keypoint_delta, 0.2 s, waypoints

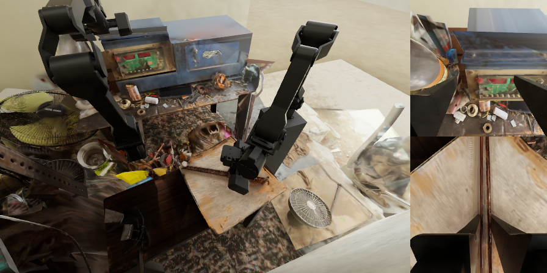R 84 554 294, -42 91 2, 21 8 97, 12. L -363 235 691, -23 64 73, 95 -1 32, 86. Camera 592, -1 76 65, 100 1 0

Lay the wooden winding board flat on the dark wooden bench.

R500503501503502511498500488 L500500500504499502496499499
